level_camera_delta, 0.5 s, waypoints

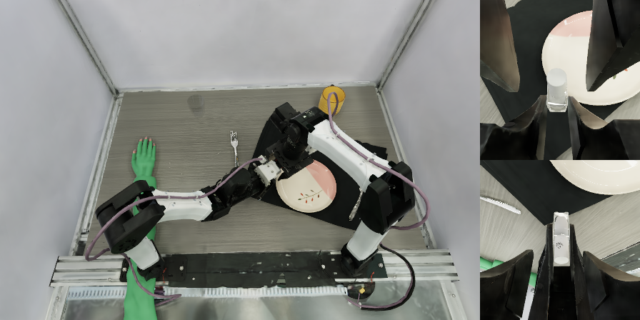R 93 796 427, -10 99 10, 56 14 -82, 53. L 76 837 418, 76 31 57, 56 14 -82, 20. Camera 945, -2 86 50, 100 3 0

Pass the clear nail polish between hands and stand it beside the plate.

R502501499499500499461 L500500500500500500480
